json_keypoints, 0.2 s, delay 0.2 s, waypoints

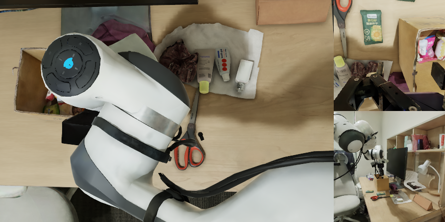R 653 299 182, 13 8 -99, 27 96 11, 73. Camera 469 132 868, 19 12 -97, -14 -98 -15
{"arm": {"points": [636.8, 289.6, 300.5, 640.6, 254.5, 176.8, 665.4, 343.4, 187.2]}}

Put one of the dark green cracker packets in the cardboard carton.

{"arm": {"points": [613.9, 257.5, 300.2, 619.2, 223.2, 176.2, 643.3, 312.6, 187.6]}}
